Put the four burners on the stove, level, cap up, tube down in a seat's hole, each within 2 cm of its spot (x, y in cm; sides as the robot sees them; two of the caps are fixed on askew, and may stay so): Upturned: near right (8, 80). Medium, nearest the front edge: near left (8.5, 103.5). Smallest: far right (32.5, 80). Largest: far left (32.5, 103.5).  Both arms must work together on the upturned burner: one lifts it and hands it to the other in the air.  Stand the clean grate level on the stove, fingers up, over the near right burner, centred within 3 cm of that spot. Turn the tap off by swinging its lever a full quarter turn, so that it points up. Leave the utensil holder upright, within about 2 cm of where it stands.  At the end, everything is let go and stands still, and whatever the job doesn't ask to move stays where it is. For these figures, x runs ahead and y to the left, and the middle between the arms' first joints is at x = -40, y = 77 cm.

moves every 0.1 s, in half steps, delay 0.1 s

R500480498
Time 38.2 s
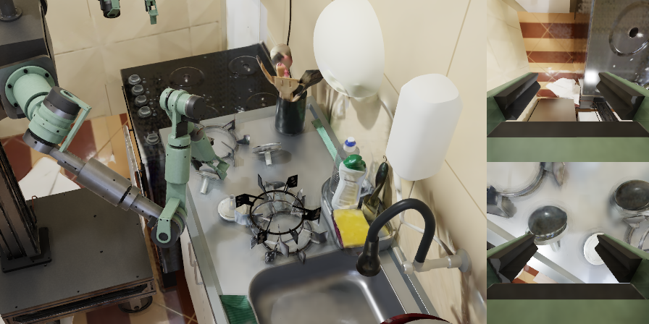C548 R480841546527596511581483444077e458822495 L413856761497600499530500405076e373832779

R502460500
R519428492504492501476e539434483
R532402484508484501476e540408459
R538416461518464504483
R538440445525446507500
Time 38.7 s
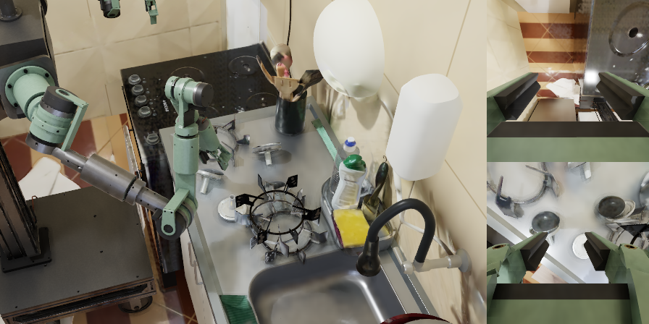C548 R484826543524595518588486454050e463812491 L413856761497600499530500405076e373832779

R524482445527444508500e430484376
R513514451527444508500e427502399
R508532457525446509500
R507540463523452511500
R505528476515468508500
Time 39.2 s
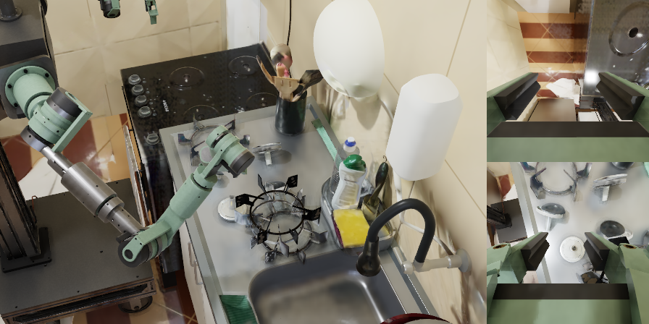C548 R489826529495587548599499512051e449810468 L413856761497600499530500405076e373832779

R506516487510480503500
R505506495506490501500
hold
hold
hold
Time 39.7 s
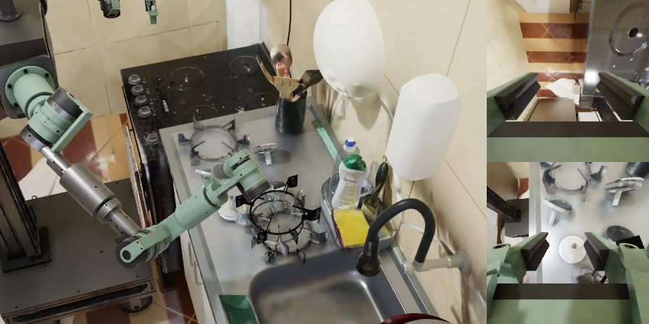C548 R490829528489585551598500521051e449810467 L413856761497600499530500405076e373832779

R508506499488502496487
R514514500476502495487
R520526499461500493491
R529534498449500489500
R520544499467500492500
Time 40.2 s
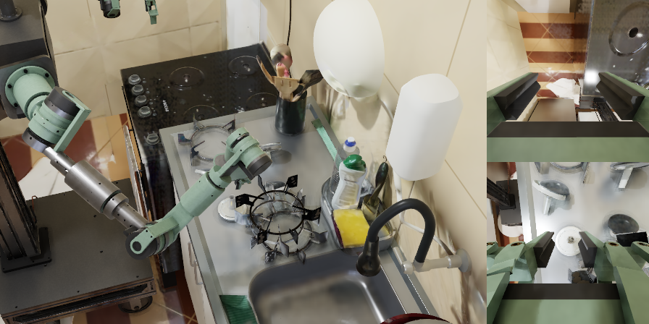C548 R493833527493595530598501520036e453808470 L413856761497600499530500405076e373832779

R510556501489500494500
R502548500
R500534500
R500518500
hold
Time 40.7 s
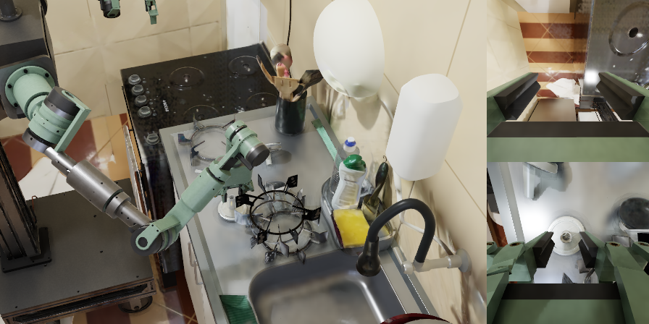C548 R494844527496598520598500520037e453810472 L413856761497600499530500405076e373832779

hold
hold
R502500500500500500464
R502498500500500500464
R500498500500500500476
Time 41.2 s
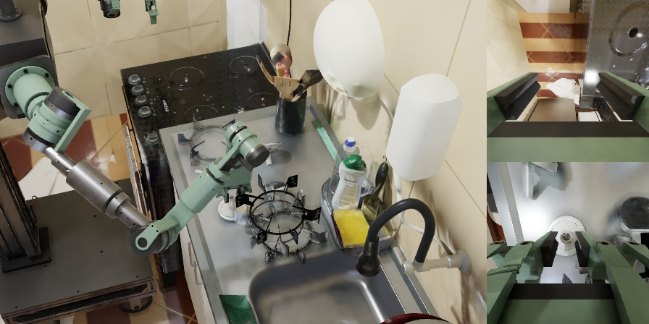C548 R494844527496598520598500520019e453810472 L413856761497600499530500405076e373832779

R500500500500500500488
R500500500500500500488
R500500500500500500488
R500482500 L508496483494494501464
R500464500 L514492468488490500464
R505432511512500504490 L531482434474480500473e521490495
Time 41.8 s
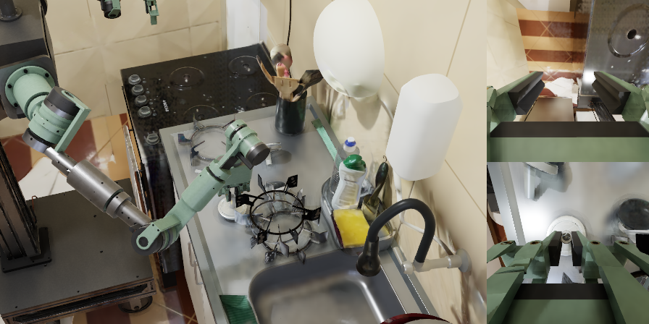C548 R495842527496598520598500520013e454809473 L414856760497600497534498406057e374832777

R509404519526500505490 L545474403461468503493e525488491
R508402547536504505490 L553470392455466502506
R502406573540508505490 L556470386453464502500
R488450601528514502490 L556468382453462502500e509520463
R476494620514518498490e508536545 L554468384453464502500e499528462
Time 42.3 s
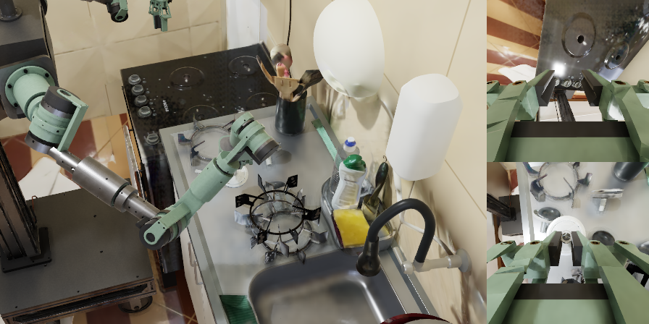C548 R495820539494589545599499514013e460806479 L427849732502591459561467428039e380834769

R471508625510518497490e507540551 L556468386453464502500
R471510625508520499490 L556470384453462502500
R471510625508518497490 L554470384453462502500
R473510626510518497490 L554470384453462502500
R473510624510520497490 L554470384453464502500
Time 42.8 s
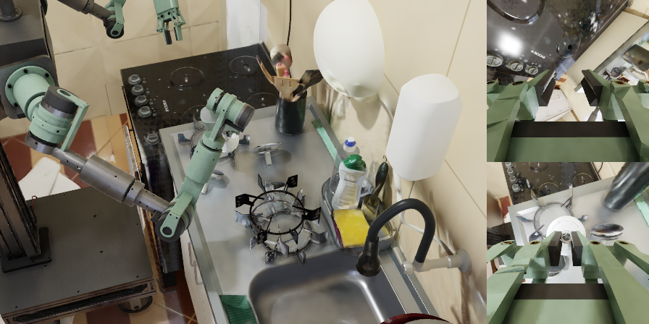C548 R488822573505585553600498494013e463816496 L442840701522566428581446476039e377845751

R471510625508518497490 L554470384453464502500
R471508625508520497490 L553470388453462502500
R471508625508520497490 L553470388453462504500
R471510625510518499490 L544474401459468503500e427532411
R471508627510520497490 L537480418466474501500e428524438
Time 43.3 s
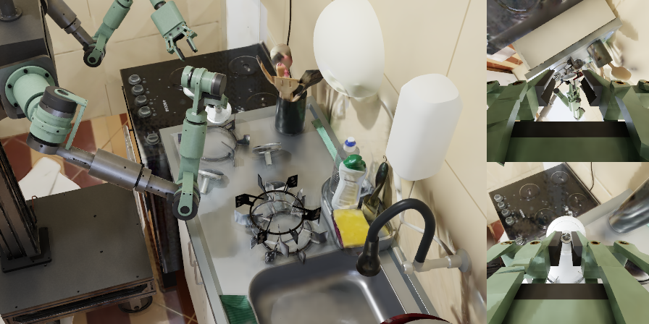C548 R481825606518580557596498473013e463824520 L458831671549532419581448529039e365857721

R471508625508520497490e479522614 L523490447480482501500
R473508624508520497490e472520615 L514494470488488502500
R473508607508516499490 L506496485494496501500e483508522
R476506590506512499490 L501498496e489508555
R484504560504510499490
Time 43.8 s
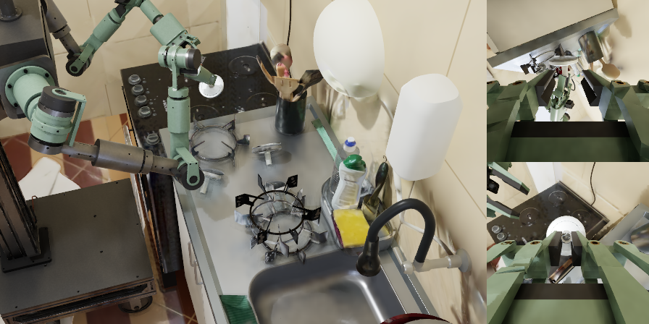C548 R474827637530575559590499456013e458829546 L463828661559520422576455546039e355861713

R491502537
R498500516e483508524 Le494502531
R499498504e486510514 Le494502529
hold
hold
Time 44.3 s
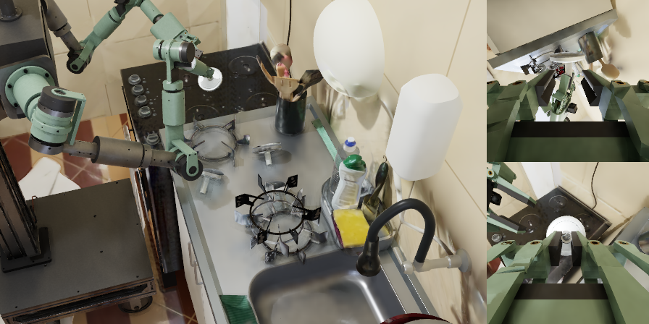C548 R473827644532574559588499453013e454830554 L463828661559520422576455546039e354861720

hold
hold
hold
hold
hold
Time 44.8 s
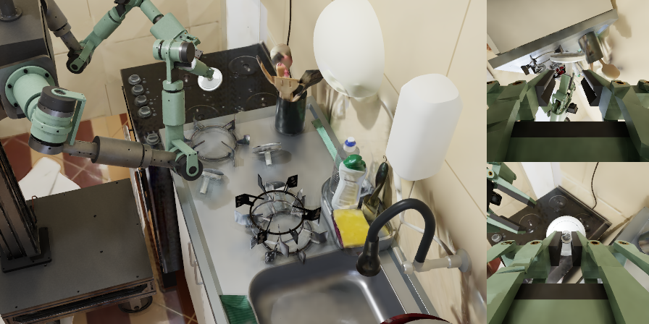C548 R473827644532574559588499453013e454830554 L463828661559520422576455546039e355861720

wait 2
L510504487500498502493
L520506474500498502493
L534508458501498504495e522492513
Re487508510 L544510445503496506500e534488517
Re484510512 L539512451
L534512460
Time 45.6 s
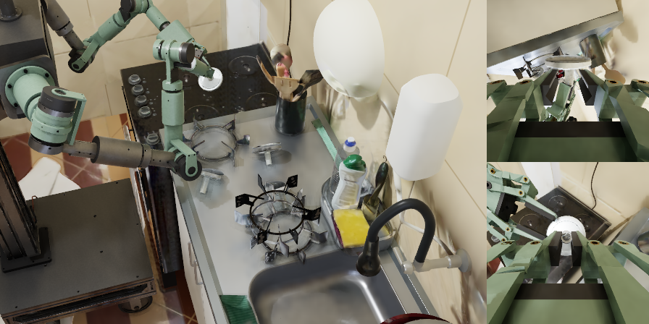C548 R473827644532574559588499453013e453831555 L470831652560524424577458548031e358860721

L526508469e519492523
L519506476e519492541
L511506491500500500469
Re489508509 L502500500500500500469
Re491506507 L500498500500500500480
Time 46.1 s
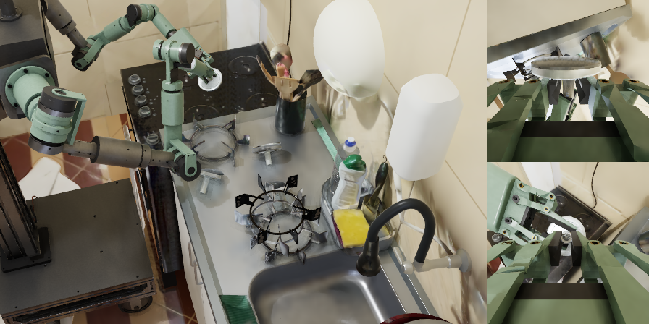C548 R472827644532574559588499453013e453831555 L476833645561523424577458548021e362858723

L500500500500500500480
L500500500500500500480
R500500500500502500534
R500500500500502500534
R500500500500500500529
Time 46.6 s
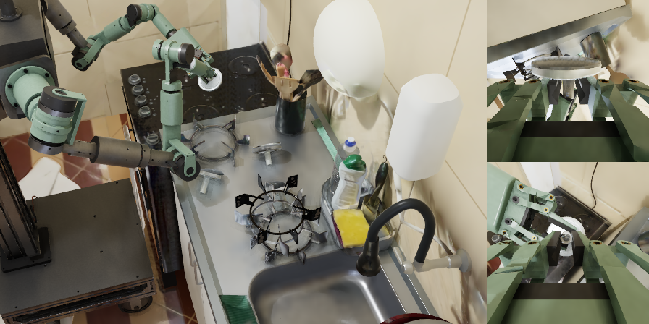C548 R473827644533574559588499452035e452832556 L476833645560524424577458548021e362858723

R500502500500500500510
R500500500
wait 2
R493488489
R487474478
R497462447501504508500 L498502502507504491490e509494554
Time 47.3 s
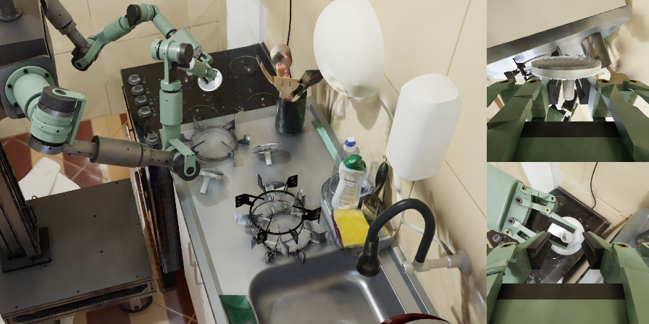C548 R471825642532574559588500453045e453831555 L476833645560524424577458548021e363857726

R511458419502510516500 L497502504513508482490e512490576
R543484405504518527500 L494506513529516462490
R570510400505522535500e511508447 L491506519542524445490
R576522397503524539500e510506441 L489510519547528436490
R578522398505524541500 L489510521552530430490
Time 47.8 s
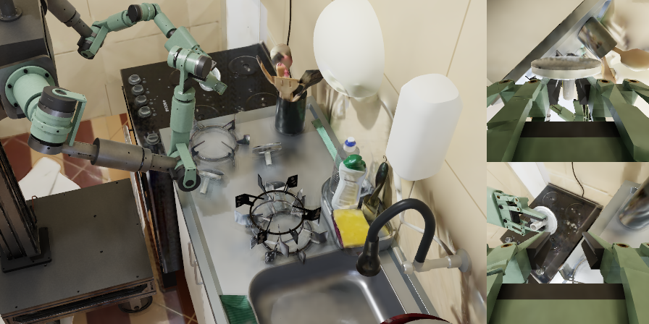C548 R481821620523578558578521441045e457828548 L474834647556523421561423521021e365854743

R579520396505524539500 L489512523554532429490
R579520396503524539500 L489510523554532429490
R578520398503524539500 L489510523554530429490e518458563
R578520398505524539500 L489510523554530429490e515462552
R576520397505524539500 L491508523552532428490
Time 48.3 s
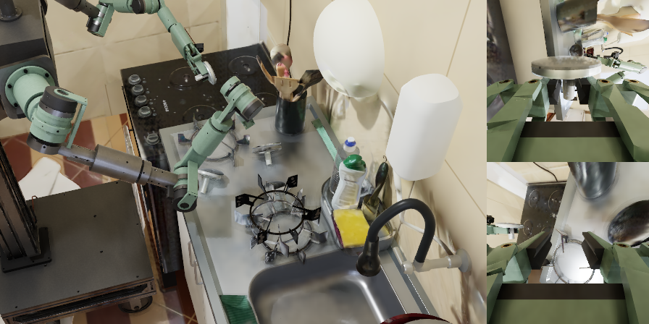C548 R502827592505582558550548428045e462824531 L470837652549529418493407463021e371842765

R576518399505524539500 L489510521554532429490
R567516410504522533500 L491510523554530429490
R557510425502518527500 L491508523554532427490
R539506451502512518500 L491526523550526428490e483492524
R522504471501508510500 L491542521546520426490e458518513
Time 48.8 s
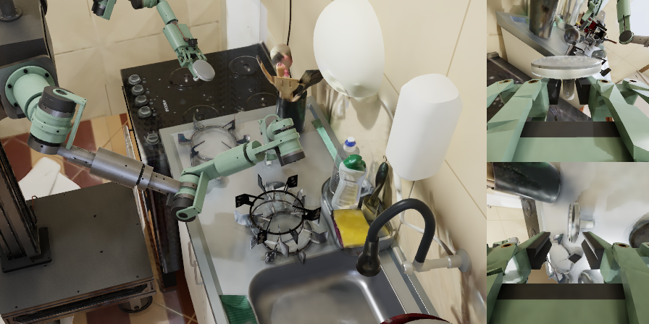C548 R520832568491579561516561423045e468815517 L468841659549537421424475441021e369835775

R510502487 L492584513519496446490
R503498496 L497618508494480467490
Re501496490 L494628503487476478490
Re499498490 L494618499482476485490
L494602497487484492490
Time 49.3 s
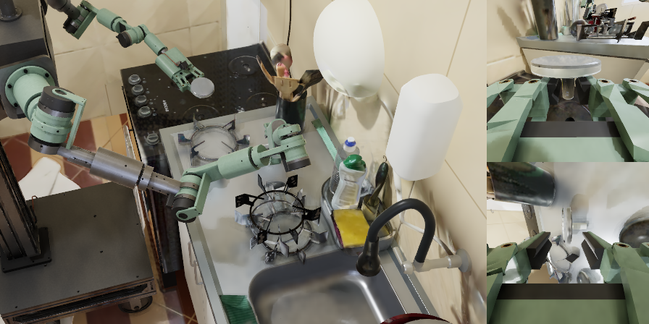C548 R521832567491579561515562423045e469813514 L467865661567521429427503431021e349850768

L496586497492492497490
L500554500
L500534500
L500516500
hold
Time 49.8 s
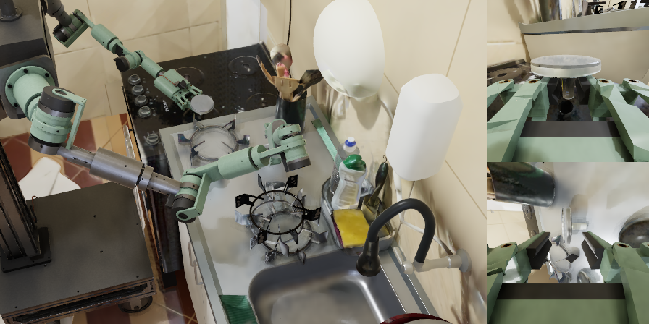C548 R522832567491579561514562423045e469812514 L466882660572515432431501427021e342855761

hold
hold
R502502500 L500500500
R502504502 L500504502
R499504504 L499504504
R499504504 L501504504
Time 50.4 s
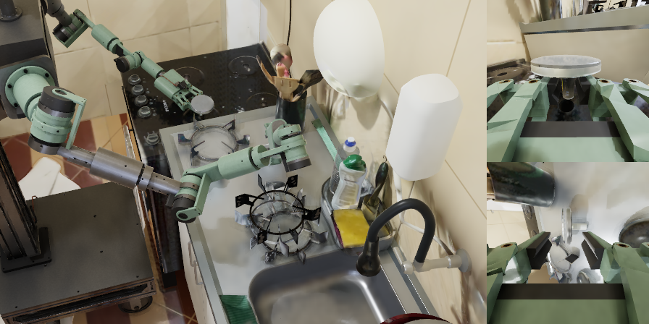C548 R522832567491579561514562423045e469813514 L466882661572515432431501427021e342855761

R500504502 L502504502
R500504502 L500502502
R500504502
R500504502 L500502500
R500504502500502498500 L500504500
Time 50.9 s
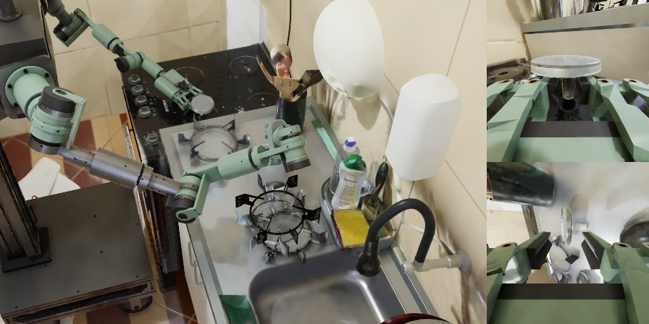C548 R522833567491579561514562423045e469813514 L466883661572515432431501427021e343855762

R501504504 L500504502
R499506504 L500504502
R499504504 L500504502
R500504502 L500504502
R500504502 L500506502
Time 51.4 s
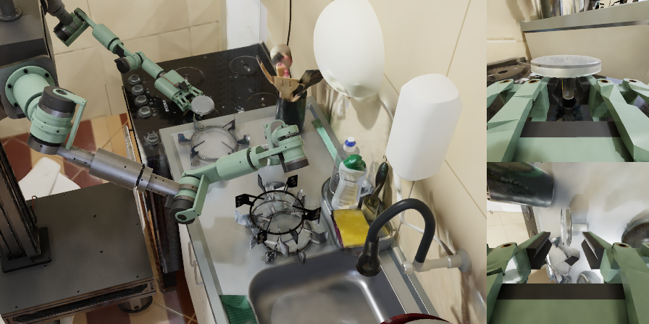C548 R522834568492579561514562423045e468815515 L466884662572515432431501427021e343854763

R500504502 L500504502
R499504504 L500504502
R501504504 L500504500
R500504502 L500504500
R500504502 L500504500
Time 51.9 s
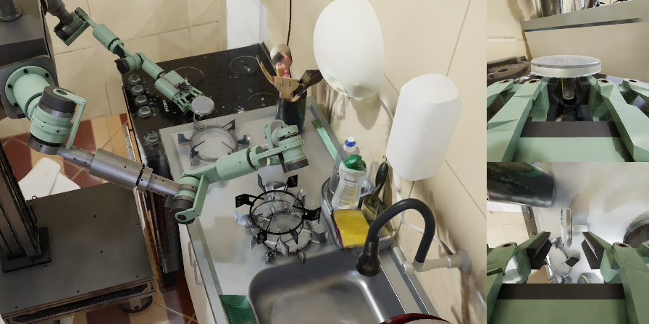C548 R522835569492579561514562423045e468815515 L466885662572515432431501427021e343854763

R499506504500500498500 L500504500
R499504504 L500506500
R499504504 L500506500
R502504502
R500504502 L500502500
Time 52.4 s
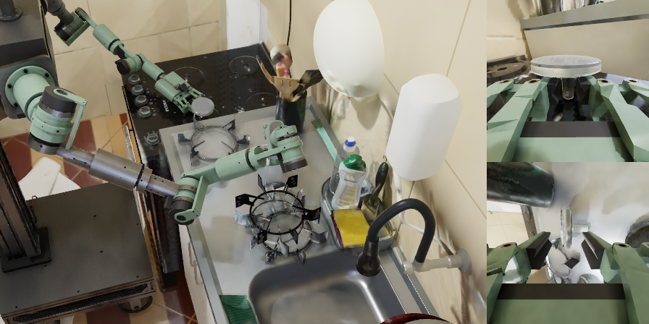C548 R521836569493579561515562423045e467816515 L466886662572515432431501427021e344854763

R499504504 L498504500
R499504504 L500506500
R500504502 L500504500
R500504502 L498504500
R499504504 L500506500
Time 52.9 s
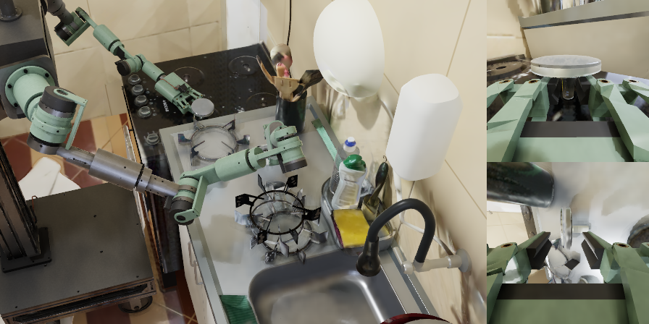C548 R521837570493579561515562423045e467817515 L466887662572515432431501427021e344854763

R499504504 L500506500
R502504502e497504490
R502504502e497504490 L500502500
R500504502 L500504500
R500504502 L500506500
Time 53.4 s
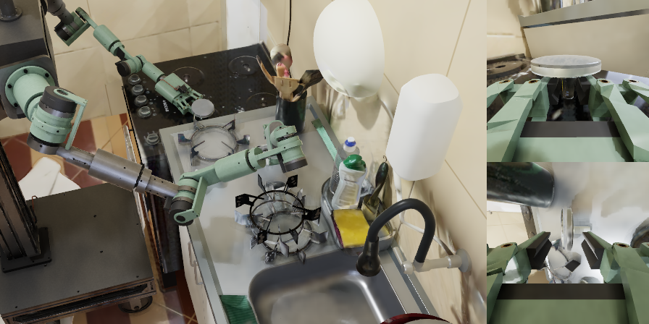C548 R521837571493579561515562423045e467817515 L466888662572515432431501427021e344854763

R500504502 L498506500
R499504504 L498504500
R499504504 L500506500
R500504502 L500506500
R500504502 L500504500
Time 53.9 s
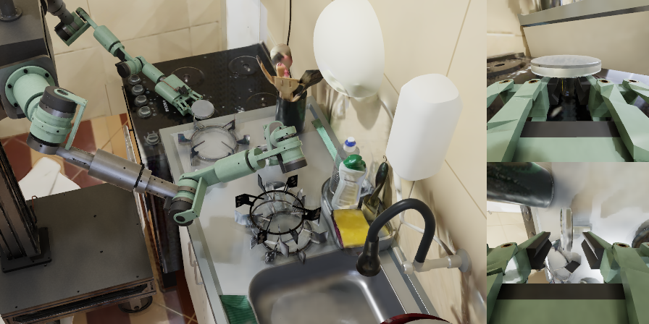C548 R521838572493579561515562423045e466818515 L466890662572515432431501427021e344854763

R500504502 L500502500
R500504502 L500504500
R499504504
R501504504 L498504500
R502506502
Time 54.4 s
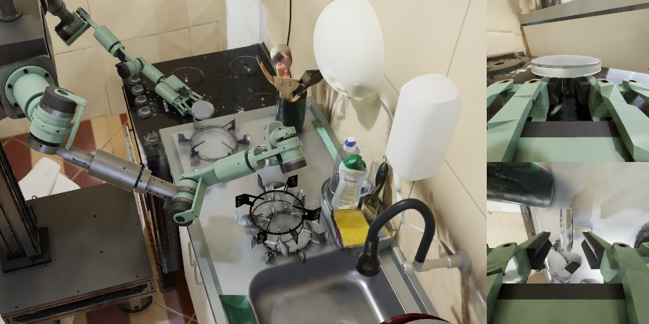C548 R521839572493579562515562423045e466818515 L466890662572515432431501427021e345854763

R500506502 L500504500
R499504504 L500504500
R499502504
R500504502
R500506502
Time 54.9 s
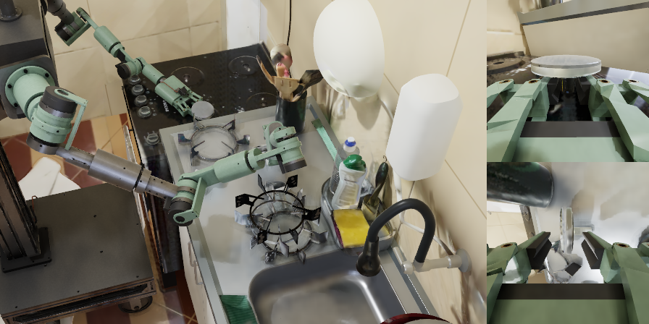C548 R521840573493578562515562423045e466819516 L466891662572515432431501427021e345854763

R500504502
R499504504
R499504504
R500504502
hold
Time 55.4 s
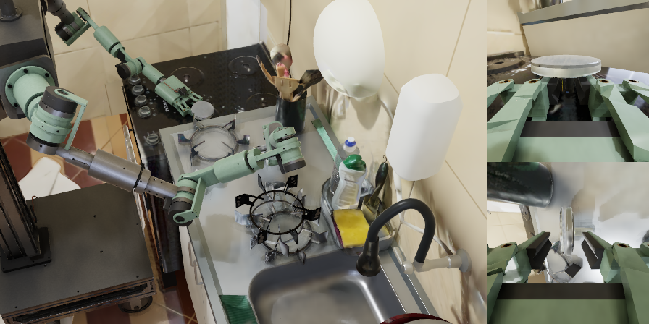C548 R521841574493578562515562423045e465820516 L466891662572515432431501427021e345854763

hold
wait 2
R500500500500502500460 L500500500500500500514
R500500500500502500460 L500502500500500500511
R500500500500500500468 L500500500500500500510
R500500500500500500481
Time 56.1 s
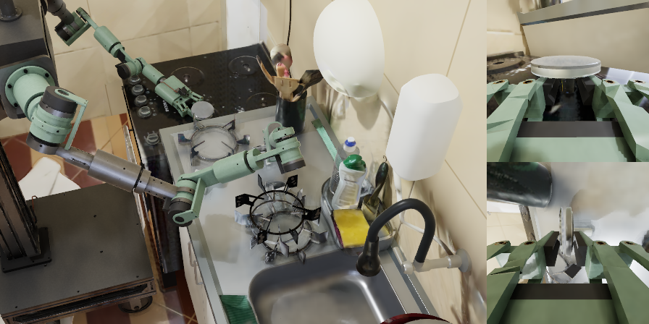C548 R521841574493579561514562423021e465820516 L466891662572515432431501427029e344854763

R500500500500500500481
R500500500500500500481
hold
R501482496 L488502511
R501464494 L477506521
R501428496 L456506543
R501396496 L438502558
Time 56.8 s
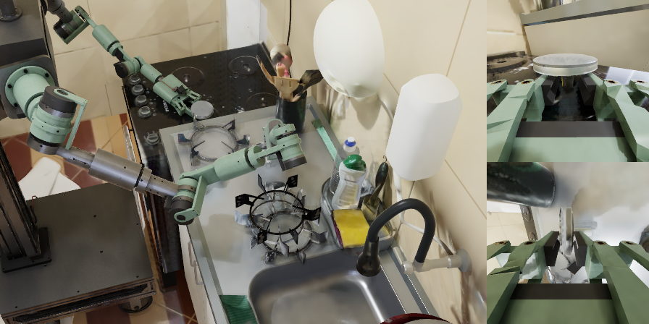C548 R521836573493579561514562422021e466818517 L463891665572515432431501427029e342852766

R479412538510500501490 L435486564498500500511
R455438577518498502490 L437468564496502499511
R438474599520496505490 L473430535487508494507
R431500610524496505490 L509394507479512489500
R430508612524496505490 L525380495476514487500
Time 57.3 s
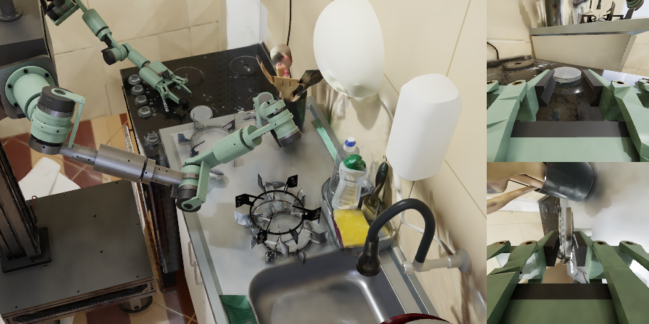C548 R509820592490569572513573433021e466818529 L451876677569505428428496431039e337842783

R428508613524496505490 L529376494474514486500
R428510613523496507490 L527382494476514487500
R430510612523496507490 L527382494478514485500
R428508613524496505490e434556556 L523396495480512487500
R426508613523496507490e428554555 L519418494483510490500
